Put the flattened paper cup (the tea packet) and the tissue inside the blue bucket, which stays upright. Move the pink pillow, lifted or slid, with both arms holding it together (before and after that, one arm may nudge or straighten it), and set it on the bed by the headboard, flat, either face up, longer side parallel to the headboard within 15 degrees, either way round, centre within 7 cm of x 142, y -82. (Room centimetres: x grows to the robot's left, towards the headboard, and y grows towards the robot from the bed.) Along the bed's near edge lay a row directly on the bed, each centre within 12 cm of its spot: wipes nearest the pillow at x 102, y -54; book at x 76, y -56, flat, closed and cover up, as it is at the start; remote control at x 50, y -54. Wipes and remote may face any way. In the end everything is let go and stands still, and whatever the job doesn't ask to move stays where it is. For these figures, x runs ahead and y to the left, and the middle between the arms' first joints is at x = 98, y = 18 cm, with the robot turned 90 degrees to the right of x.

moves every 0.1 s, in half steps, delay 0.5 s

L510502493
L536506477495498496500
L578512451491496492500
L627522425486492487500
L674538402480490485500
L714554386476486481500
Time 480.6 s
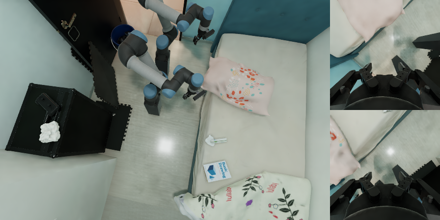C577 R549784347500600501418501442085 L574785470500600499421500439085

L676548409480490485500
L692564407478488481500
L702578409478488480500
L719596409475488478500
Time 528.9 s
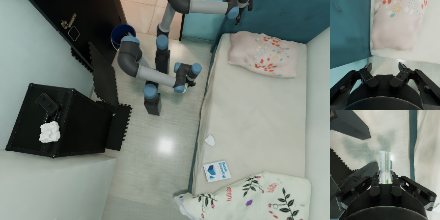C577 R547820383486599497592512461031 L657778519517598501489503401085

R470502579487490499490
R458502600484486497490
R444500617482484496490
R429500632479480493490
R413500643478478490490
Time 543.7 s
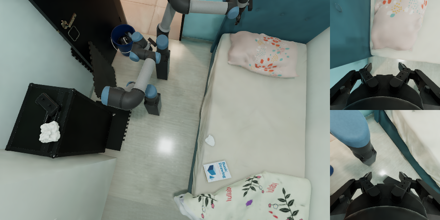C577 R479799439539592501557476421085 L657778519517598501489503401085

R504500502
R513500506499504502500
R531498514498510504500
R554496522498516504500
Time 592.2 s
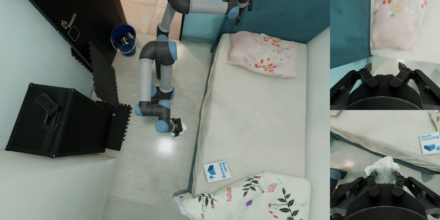C577 R532792283541591511521502402056 L657778519517598501489503401085

R711534558497476507490
R744548592496472509490
R681536575498480505490
R716552615495476507490
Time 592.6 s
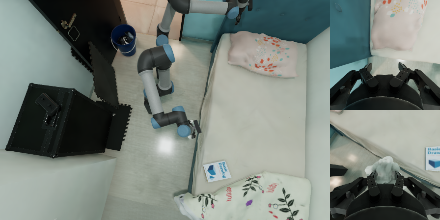C577 R559795283533593517535505406056 L657778519517598501489503401085

R746566661493472506490
R703558640494478504490
R724572686494474504490
R664556644495482502490
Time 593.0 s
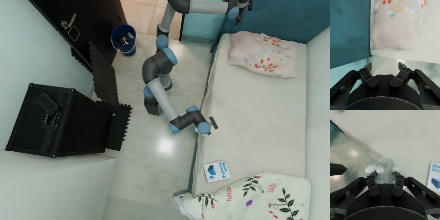C577 R587799292528594519545505411056 L657778519517598501489503401085

R682570692495478502490
R637554650496484500490
R657570700496480500490
R617554656496486500490
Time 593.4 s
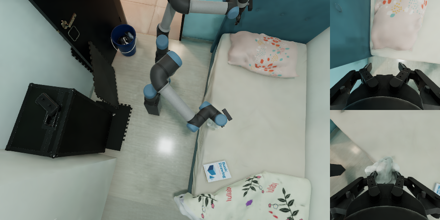C577 R612806308523595520554505416056 L657778519517598501489503401085

R632572707496482500490
R633584749496480500490
R608570707496484500490
R603580738496482498490
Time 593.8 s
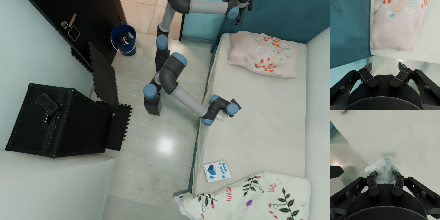C577 R631814328521596520560504420056 L657778519517598501489503401085

R588582746496482498490
R567566696496486498490
R558568700496486498490
R546564688498488499490
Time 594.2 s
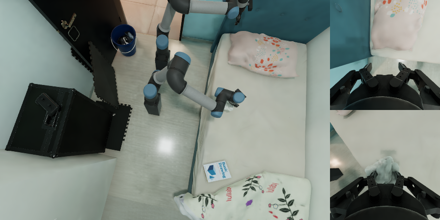C577 R646822353519596520566503425056 L657778519517598501489503401085

R538558672498490499490
R528546639499492497490
R519532596499494497490
R512520558
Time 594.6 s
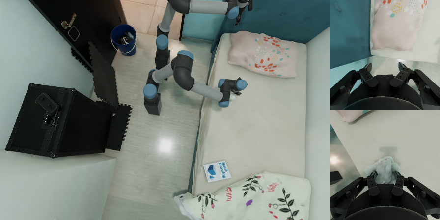C577 R655831379518596520571501430056 L657778519517598501489503401085

R509512530
R506506516
R506504507
R507502505
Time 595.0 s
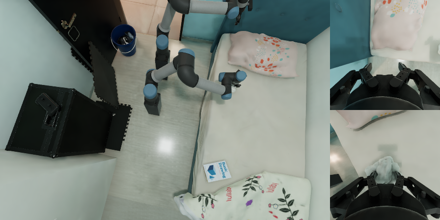C577 R659837398518596521574501433056 L657778519517598501489503401085

R505502502
R505502502
hold
hold
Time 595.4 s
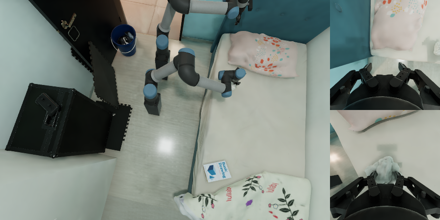C577 R659839401518596521575500434056 L657778519517598501489503401085

hold
hold
R498510499
R498522499
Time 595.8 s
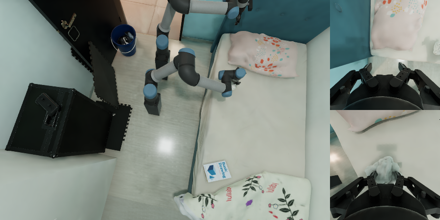C577 R660839402518596521575500434056 L657778519517598501489503401085

R498526499
R496530498
R496530498
R496526498
R495522498
R494518499
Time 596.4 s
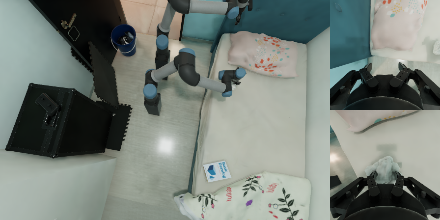C577 R661840402519596520575500433056 L657778519517598501489503401085

R494514499
R494510499499500502530
R494508499499500502530
R496506498499500502530
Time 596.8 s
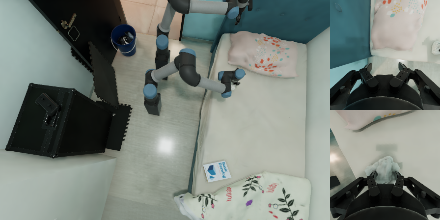C577 R661843402519596520575500433055 L657778519517598501489503401085

R496506500501500503530
R496504500501500503527
R497502501501500503512
R496490498
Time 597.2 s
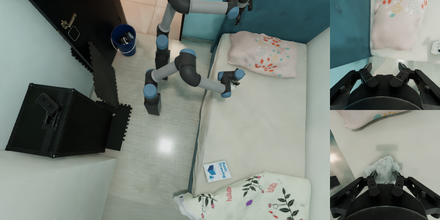C577 R661844402519596520575499433055 L657778519517598501489503401085

R497476497
R498464495
R499450493
R501444492
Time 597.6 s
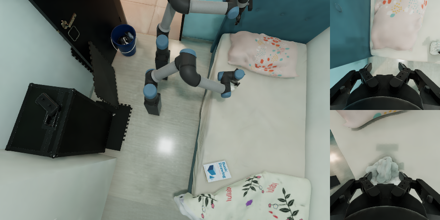C577 R660844402518596520575500433085 L657778519517598501489503401085

R501440492
R503438493
R503436493
R503434493
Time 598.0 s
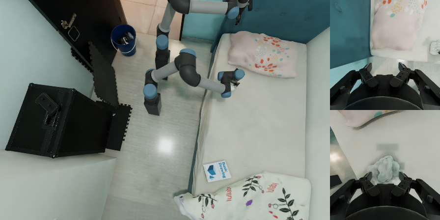C577 R659843402516596521575502433085 L657778519517598501489503401085

R503442493
R505454493
R506466496
R506474496
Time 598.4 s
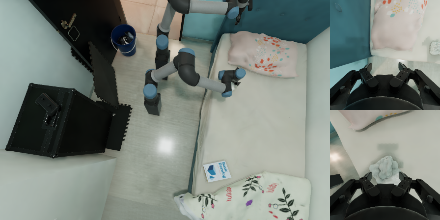C577 R658838401516597521575502433085 L657778519517598501489503401085

R508478497
R508480497
R508482497
R505488498
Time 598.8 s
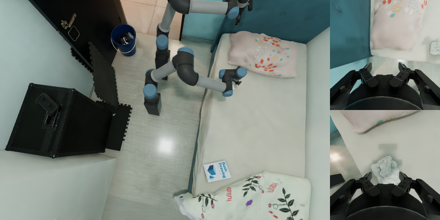C577 R658834401516597521575502433085 L657778519517598501489503401085

R503492499
hold
hold
hold
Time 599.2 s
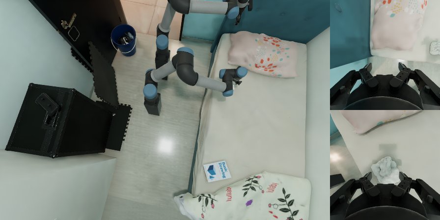C577 R658832400517596521575501433085 L657778519517598501489503401085

R500504500
R500504500
R500504500
R500504500
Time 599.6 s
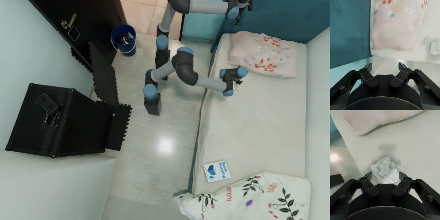C577 R659830400518596521575501433085 L657778519517598501489503401085

R500504500
R500504500
R498504499
R504504480498502499500
R519506423497508501500
R538506335493516501500
R550508227489524504500
R542506256491522505500
R536506170488528508500
R521506245490522507500
R503506152489530510500
R496506225492524508500
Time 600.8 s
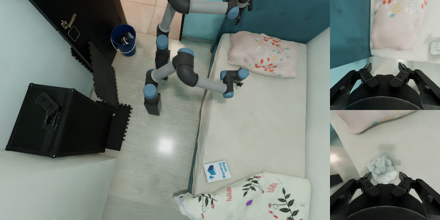C577 R662831388518597518572499431085 L657778519517598501489503401085

R492504294495518507500
R464506204492524509500
R467504267494520508500
R421506142491530511500
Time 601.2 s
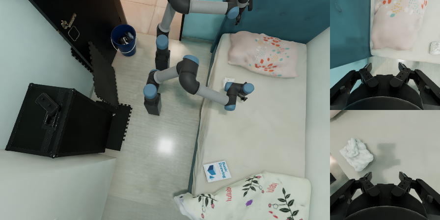C577 R666831353518598512564498423085 L657778519517598501489503401085

R430504212493524510500
R442504280494518508500
R393506202494526513500
R411504266496520509500
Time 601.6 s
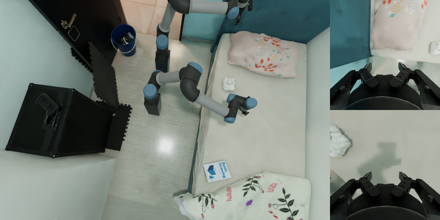C577 R665832321515599507557497418085 L657778519517598501489503401085

R343506162496530514500
R367504232497524512500
R393504300498518510500
R339504246497524512500
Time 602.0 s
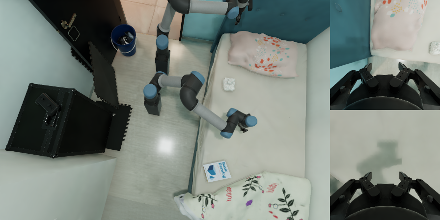C577 R657832288512599503549497413085 L657778519517598501489503401085

R371504308498520510500
R301504238499526513500
R339504296500522511500
R288504262499526513500
